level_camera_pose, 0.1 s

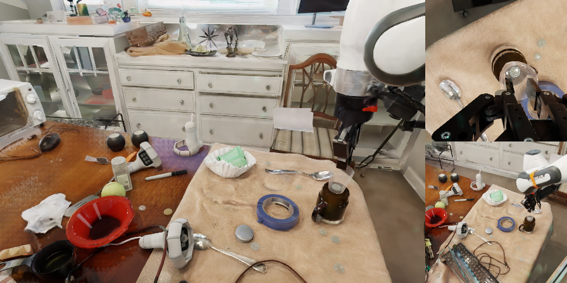R 301 334 462, 10 99 -4, -66 3 -75, 19. Camera 511, 0 52 86, 100 0 0
R575583365510599496434503425019

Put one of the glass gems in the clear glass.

R575579365509599495434502425019
